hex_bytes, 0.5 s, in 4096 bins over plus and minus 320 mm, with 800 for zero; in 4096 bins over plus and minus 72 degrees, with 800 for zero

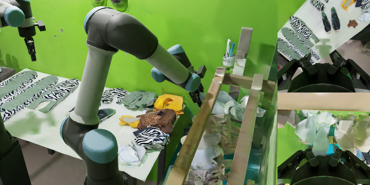R 309 752 1165, 50 84 -19, -35 0 -94, 69. L -516 566 1281, 0 100 0, 44 0 -90, 85. Camera 937, 0 52 86, 100 0 0

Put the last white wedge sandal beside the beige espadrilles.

79B7F879A800800800274800800800800800800001
